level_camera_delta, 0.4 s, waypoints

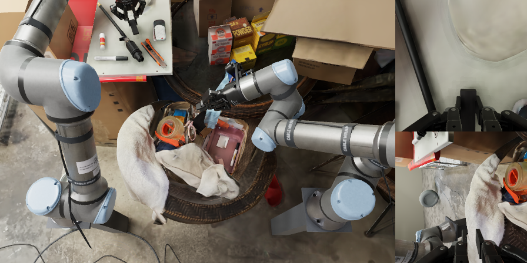R 1 871 472, -81 58 -6, 58 82 4, 17. L -270 868 857, -1 100 -4, 95 2 33, 24. Camera 1137, -1 92 40, 100 1 0

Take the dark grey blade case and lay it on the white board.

R500500500500500500499 L501512500500500500476
